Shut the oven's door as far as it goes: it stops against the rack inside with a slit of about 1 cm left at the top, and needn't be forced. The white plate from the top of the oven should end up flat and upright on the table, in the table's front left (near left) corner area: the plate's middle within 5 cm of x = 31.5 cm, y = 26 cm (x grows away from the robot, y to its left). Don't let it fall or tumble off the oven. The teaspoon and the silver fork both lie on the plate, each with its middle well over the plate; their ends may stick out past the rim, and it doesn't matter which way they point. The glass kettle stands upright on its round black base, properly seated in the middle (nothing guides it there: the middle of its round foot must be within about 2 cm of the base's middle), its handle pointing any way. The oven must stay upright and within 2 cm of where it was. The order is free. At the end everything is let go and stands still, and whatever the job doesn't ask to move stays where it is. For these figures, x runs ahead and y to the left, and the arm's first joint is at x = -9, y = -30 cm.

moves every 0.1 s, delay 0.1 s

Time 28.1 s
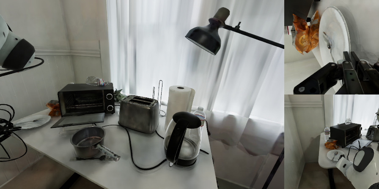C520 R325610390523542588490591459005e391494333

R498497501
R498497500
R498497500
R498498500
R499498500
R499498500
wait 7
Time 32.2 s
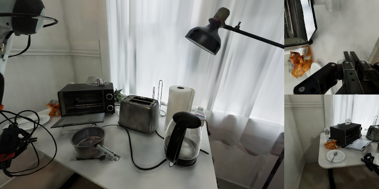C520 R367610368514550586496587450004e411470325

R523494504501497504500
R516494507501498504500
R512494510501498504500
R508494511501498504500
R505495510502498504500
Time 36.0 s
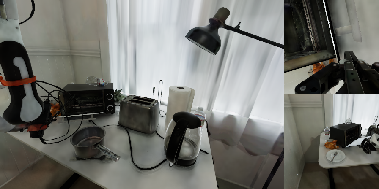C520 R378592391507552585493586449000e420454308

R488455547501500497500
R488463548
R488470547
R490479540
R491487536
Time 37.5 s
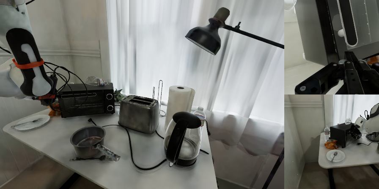C520 R370571420507549587494587452000e421454308

R497510511498501498500
R498510508498501498500
R498509508498501498500
R498509508498501498500
R498509508498501498500
R498509508498501498500
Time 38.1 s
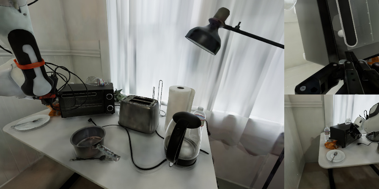C520 R370571421507549587494587451000e421454309

R498509508
R498507508
R498506508
R498506508
R498506508
R497499497
R496493486
R494482468
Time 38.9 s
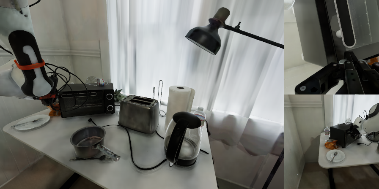C520 R370572421507550586494587451000e421454308

R494472449
R503467437497506501500
R514465432495512504500
R529473442491521508514
R540482453488527512505
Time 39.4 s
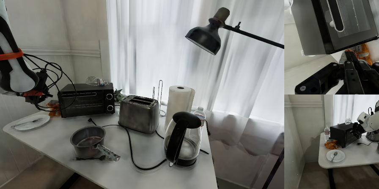C520 R367564406509556582485583446002e418447296

R547492463485531514507
R551500469482533517500
R553504471480534518507
R553506471480534519500
R551507470480534519508
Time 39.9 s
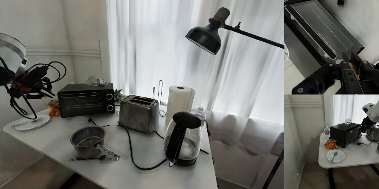C520 R380560396523576561444562445012e415442279

R550508468480534519500
R549510467479534519507
R547512465478534518500
R547514463476534517507
R545516462475534518500
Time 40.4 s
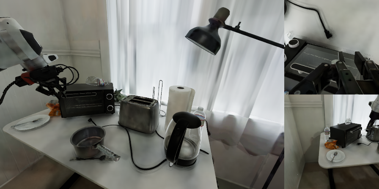C520 R398560390518593532409529469022e417441273

R544516464475534518506
R542516466474534519500
R541518468474534519507
R541520471473534520500
R542523474473535521506
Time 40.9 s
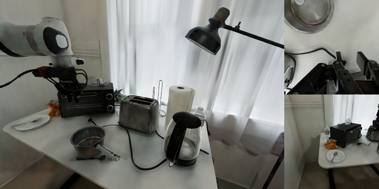C520 R417562382502600505401502512031e421441275

R542524477473536521500
R542525479473536521506
R541526481473537521500
R540526483473538521506
R539525485473539521500
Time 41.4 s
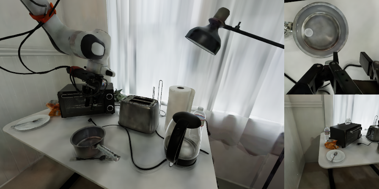C520 R438568376476596487419488557040e430444285

R538524487473538521505
R536523489474537522500
R532526485476533520500
R529530482478529519500
R519538472483519516500
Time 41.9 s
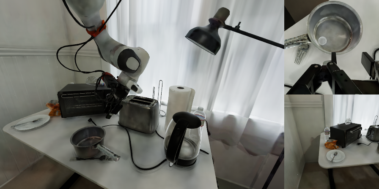C520 R459576373449585484458492590045e443450298

R510544465487512513500
R502547460490506510500
R498547458493502509500
R496546458496500507500
R495545457497499506500
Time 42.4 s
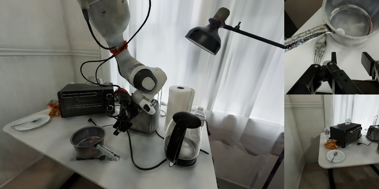C520 R469591362441579483472500596045e452457304

R492540459498499506500
R489536462498499506500
R486527469498499506500
R484519476498499506500
R483511483499499506500
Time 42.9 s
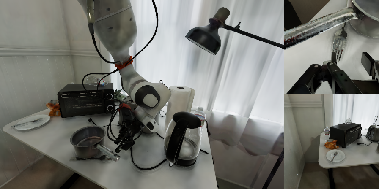C520 R472604351441578483472500596045e456461306

R483506488499499506500
R483504490499499505500
R483504490499500505500
R483504490498500506500
R482503489498500506500
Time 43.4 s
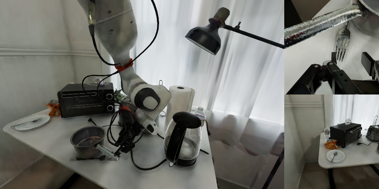C520 R472606350441579483472500596045e457462307

R484502491499500506500
R487501494499499505500
R492499498499500503500
R496497500
R499497501
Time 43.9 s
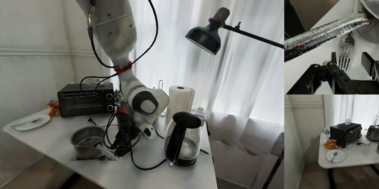C520 R468607347438576481471500596045e457462307

R501497501
R502498501
R502498502
R501498502
R501498502
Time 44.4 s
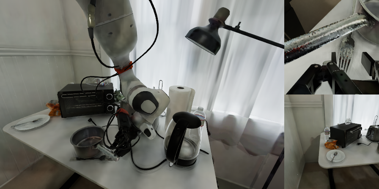C520 R468607347437575482472500596045e458462307

hold
hold
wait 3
R494506498499499500500
R489512497499498501500
R484517495
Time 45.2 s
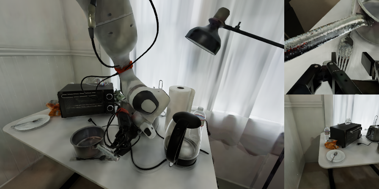C520 R468606348437575481471500596045e458462307

R481523494499498501500
R485523495
R489521496500498499500
R495517498
R498514499
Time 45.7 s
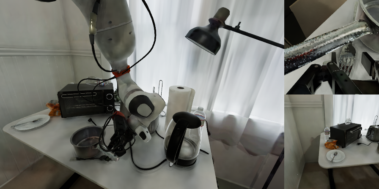C520 R462610346435573479470501595045e458464309

R500511500502499498500
R501511500502499498500
R501511500502499498500
R501511500502499498500
R500509500502499498460
R500506499502499499460
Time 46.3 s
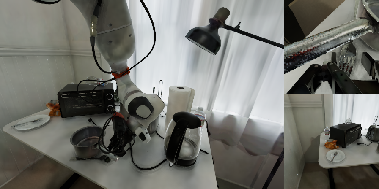C520 R462612346435573479470501595043e458465310

R500503499501499499460
R501501499500500499467
R501500499500500499473
R501500499500500500473
R501500499500500500473
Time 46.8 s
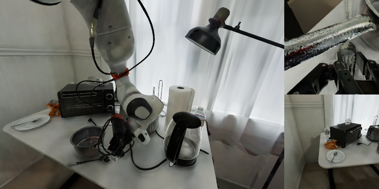C520 R461613346436574479469500595027e458465310

hold
R506496498500496499490
R512493497500492499490
R522486497501487498490
R532479497501482497490
R542470503503483493490
R548461509505485489490
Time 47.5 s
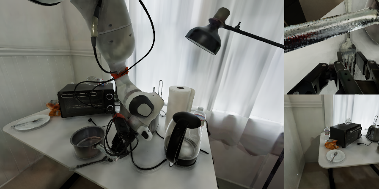C520 R467612346441577474458499591027e457464310

R551455513507488486490
R552453515509489484490
R553454516510489483490
R553456515510489482490
R550456517510490483490
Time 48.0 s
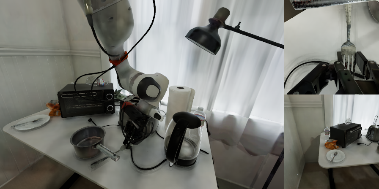C520 R486600353460589477445498584027e453458305

R548455518509490484490
R539450522507492487490
R531446526505493490490
R521448527502495493490
R513450525500497497490
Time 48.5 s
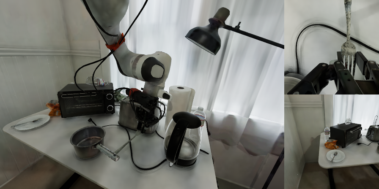C520 R501584362479597486437498578027e449453299

R507462515497498499490
R505472507496499500490
R504482500495500500490
R503488496495501500490
R503491494495501499490
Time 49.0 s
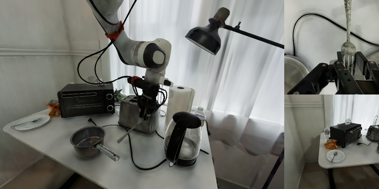C520 R503574370480597488435496576027e448452298

R503492494495501499490
R503492494495501499490
R503492494495501500490
R503493495496502500490
R502495497
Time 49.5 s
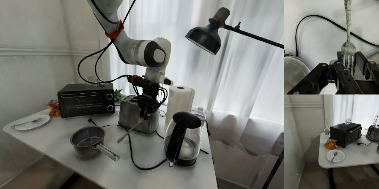C520 R503573369481597485435499576027e448452298

R502498498
hold
hold
hold
hold
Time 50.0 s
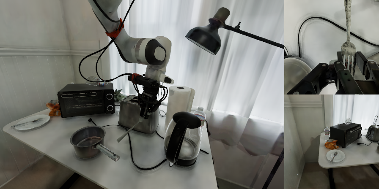C520 R503572368481597483436500577027e447452298

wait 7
R494496502501495500490
R487492502500492500490
R473484502499484501490
R462476501499477501490
R447469501498469501490
R437466499497464501490
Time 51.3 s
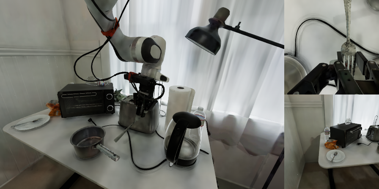C520 R497570370482596479426501567027e445451297

R428469495497461500490
R424473492496459500490
R423480489496458499490
R424485488495457499490
R425491488495457498490
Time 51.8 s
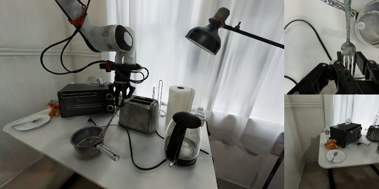C520 R471560372495595468403504525027e436447292

R426494487495457498490
R426498487494458498490
R427501487494458497490
R427504488494458497490
R428507489494457497490
